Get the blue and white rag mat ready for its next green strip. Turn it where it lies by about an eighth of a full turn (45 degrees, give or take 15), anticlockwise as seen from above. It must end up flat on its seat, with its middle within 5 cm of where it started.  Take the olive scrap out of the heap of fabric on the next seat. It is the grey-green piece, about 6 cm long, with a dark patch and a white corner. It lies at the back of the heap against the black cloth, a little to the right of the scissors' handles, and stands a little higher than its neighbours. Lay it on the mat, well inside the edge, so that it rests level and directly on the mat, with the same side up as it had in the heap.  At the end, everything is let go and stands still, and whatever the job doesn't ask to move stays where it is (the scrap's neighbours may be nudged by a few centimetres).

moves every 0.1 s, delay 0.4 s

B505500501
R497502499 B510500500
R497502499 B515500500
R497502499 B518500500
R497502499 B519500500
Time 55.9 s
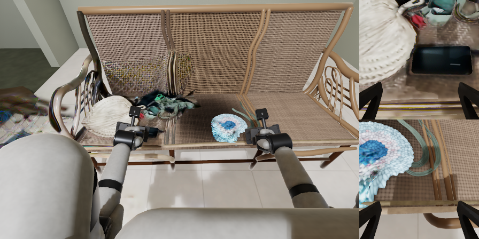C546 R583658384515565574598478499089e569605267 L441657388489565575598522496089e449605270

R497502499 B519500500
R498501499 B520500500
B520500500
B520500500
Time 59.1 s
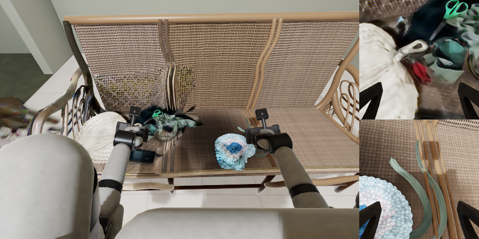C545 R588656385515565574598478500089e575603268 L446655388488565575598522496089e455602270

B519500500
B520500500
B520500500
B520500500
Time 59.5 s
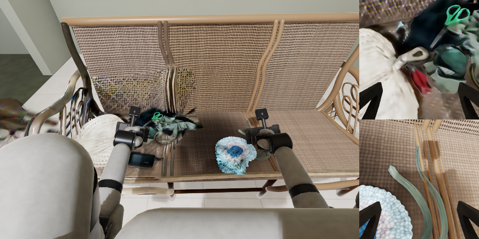C545 R589655387514565574598478501089e578602270 L447653388487565575598522498089e457601270

B520500500
B519500500
B519500500
B519500500
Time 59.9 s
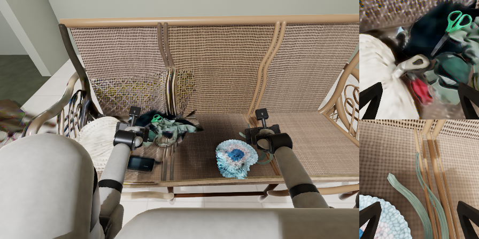C546 R587655381515565574598478499089e574601264 L446653384489565575598522496089e454601266

B519500500
B519500500
B520500500
B520500500
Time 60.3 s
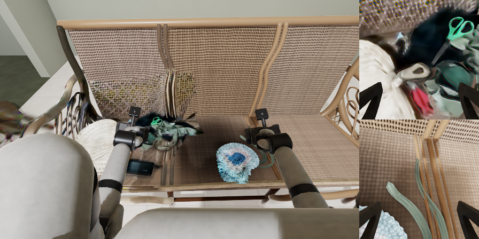C546 R588659384515565574598478499089e574606267 L446658387489565575598522496089e454606270

B520500500
B520500500
B519500500
B519500500
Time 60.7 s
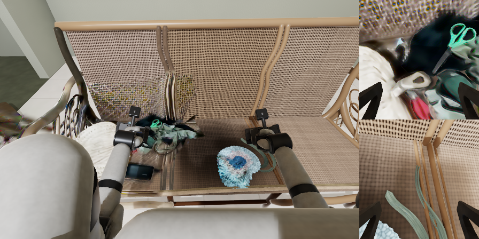C546 R588653382515565574598478499089e575600265 L446652386489565575598522496089e454600268

B519500500
B519500500
B520500500
B520500500
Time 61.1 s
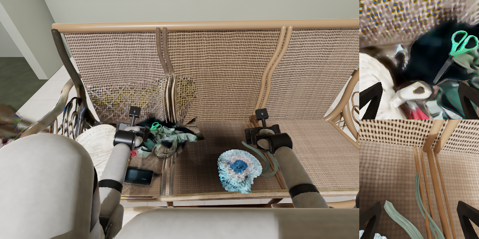C545 R588654385515565574598478500089e576601268 L446652388488565575598522496089e455600270

B520500500
B520500500
B519500500
B519500500
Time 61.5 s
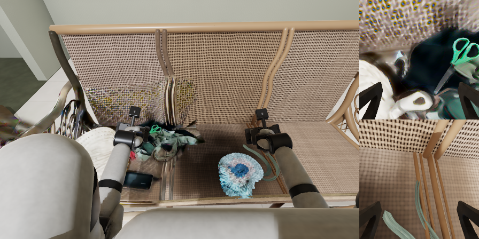C545 R593656386515565574598478500089e580603269 L451654390488565575598522496089e459602272

B519500500
B514500500
B509500500
B505500500
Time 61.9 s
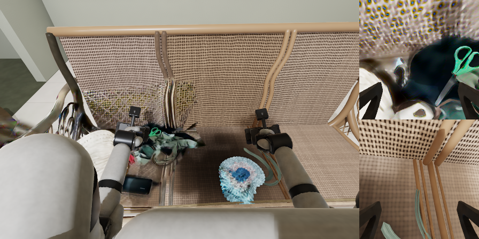C546 R585655387515565574598478500089e572602270 L443653390488565575598522496089e451601272

hold
hold
hold
hold
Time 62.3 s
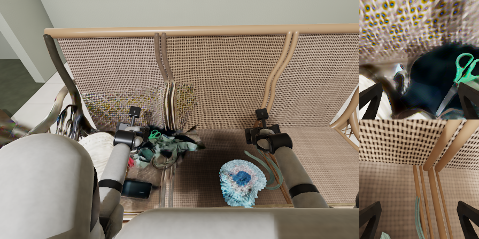C545 R589658381515565574598478500089e576605264 L447656384488565575598522496089e455604266

R499501499 L502500500499502501500
R499501498499499500500 L504501500498505502500
R497501494498498500500 L507501501496510505495
R495501492497498501500 L511501502495514507495
R493503488496497501500 L511501502494516508493
R491504486495497501500 L509503501493516509500
R489505482494496502500e502503488 L509503500493516510494
R489505481493495502500 L509502501494516509500
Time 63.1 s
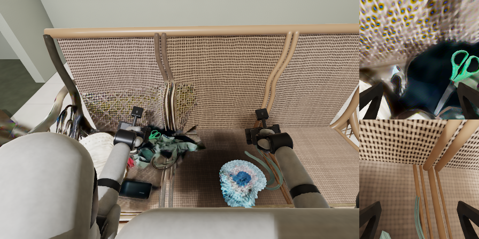C545 R588657380515566573597477501089e576605263 L450657384493567574596525486086e453603267

R490505479493495502500 L508502502494516509493
R491505479493495501500 L508502502493516509495
R488505479493495501500 L510500503494517509494
R487506479493495502500 L510499504495517509500
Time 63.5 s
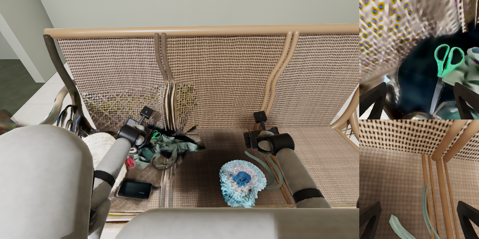C545 R585659375510572569598480507089e578605260 L456658385502573568587533462078e447598271

R488504479493495502500 L508500503494516509493
R489505478493495502500 L509502502494516509495
R488505479493495502500 L510500503494517508494
R488505478493495502500 L510500503494517508500
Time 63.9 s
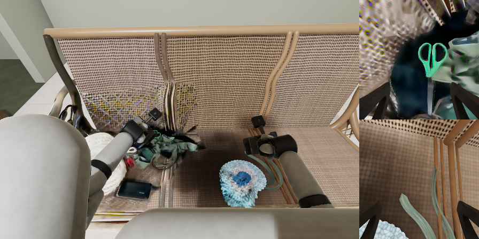C545 R582660367506578562597482514089e581605256 L462659385508580560571537440070e443591276

R487504479493494502500 L509499504494516509493
R488504479493494502500 L511500504494516509495
R489505479492495502500 L515500504494517508493
R489505478492495502500 L517499504495517507500
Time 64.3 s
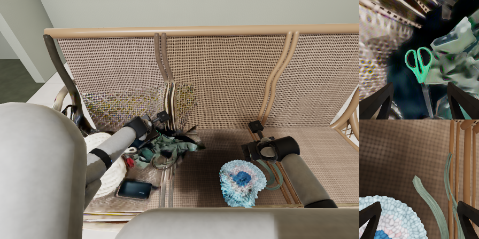C545 R578662359501584555596485522089e584605253 L467661384512586549550538422062e442585282

R487506479493495502500 L515499503495516508494
R488507479493495502500 L514500502494516508500
R488509479493495502500 L515502503494517508500
R490508481494496502500 L515502504494517508500
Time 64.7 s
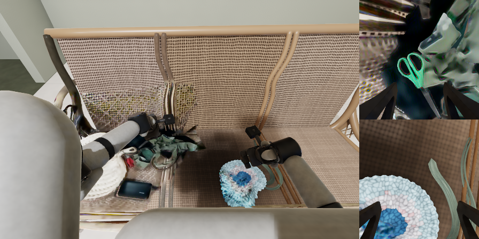C545 R574663351495589546595490530089e587604250 L471662385511592539526535410053e444579288

R493505487496497501500 L511501502496510505500
R493505489496498501500 L512502502496510504500
R492504489496497502500 L510505501496512505500
R493504491497497502500 L509505500496510505500
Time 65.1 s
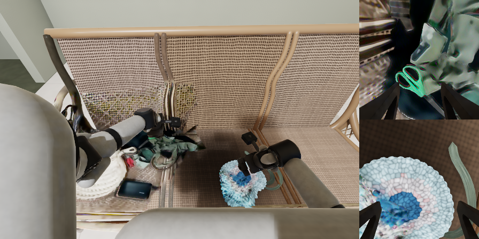C545 R570666343491592537593494536089e589602249 L476664385508596528501528404048e449575294

R496503493 L510501502497508503500
R496502494498499501500 L509500503497508503500
R495503494 L508502502497507504500
R495503495498499501500 L509502501497507504500
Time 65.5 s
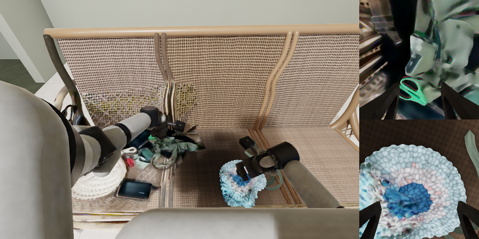C545 R568668339489594532592497539089e590602248 L479667384505598521484522404048e456573298

R495503495e505497502 L510502501497507503500
R496502495498498501500e505496502 L509501501498507502500
R500502497 L507501500498504501500
R502499502 L504501498
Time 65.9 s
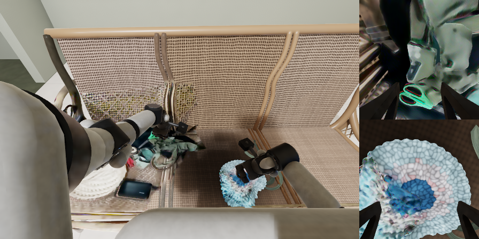C545 R567669338489595531592498540089e591602248 L482668385502599517473516405048e463572301

R501500501 L501503497
L500504496
L498503497
L499503497
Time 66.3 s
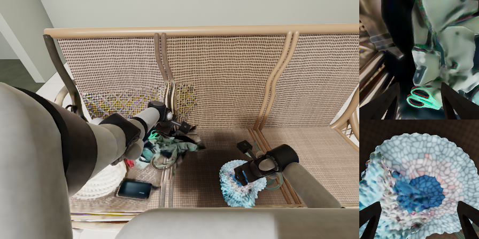C545 R565670335487595528591501542089e592601248 L484667387500599515466514407048e468571303

L499502498
L500501498
hold
hold
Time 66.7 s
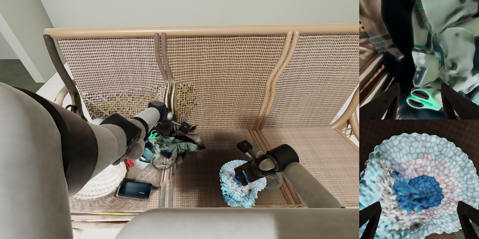C545 R566670335487595528591500542089e592601248 L484667386500599515466514407048e468571303

hold
hold
R498503499 L498503501
R497507499 L497505502501501500500
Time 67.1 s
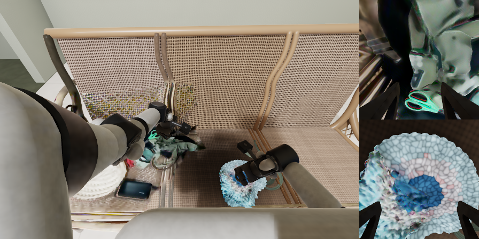C545 R566670335487595528591500542089e592601248 L485668386500599514466513407048e468571303

R495515498 L497512500500503500500
R493520497 L500517499500504500500
R493521497 L505517499
R496521499 L505516501501503500500
R498521498 L503514503e507520498
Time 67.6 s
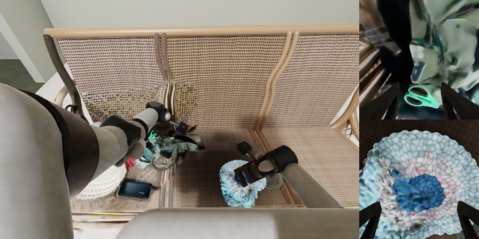C545 R565672335487595527591500542089e591601248 L481669387499599515466514407048e469573303

R499518498 L506513501
R499511501501495500500 L507510502
R499510499500490500500 L505507503
R501509495498485499500 L505504502500500499495
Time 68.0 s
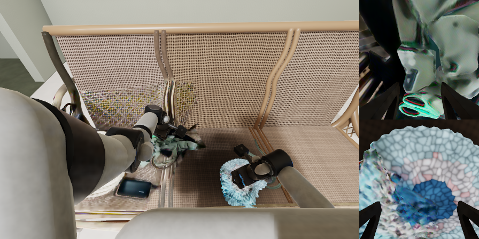C545 R562674337486595528590500543089e589601251 L478671388498599514463513408048e470576304

R503509494498483499500 L503504500500500499495
R505508493498482499500 L504503499500501499495
R506508492498483499500 L502503498500501499495
R506508493498483498500 L502502498500500499495e490500500
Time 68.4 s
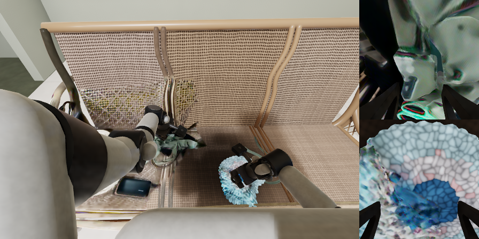C546 R562674338484594529586499551089e593599252 L481672389498599515462513408048e473578303

R506508493498483498500 L500501499500500500495e491500500
R506508493498483498500 L497502499500500500495
R507508494498483498500 L496502500500499500495
R507508494498483499500 L497501500501499500495
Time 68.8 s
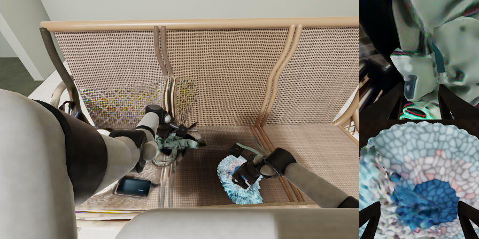C546 R561674339477594524570499571089e601591257 L482671389500599515462514409040e473578303

R507508493498483499500 L498501500501500500495
R507507493498485498500 L496501501500500501495
R506506493498487498500 L498502501500500500495
R506496494498493498500 L506503499500501499495
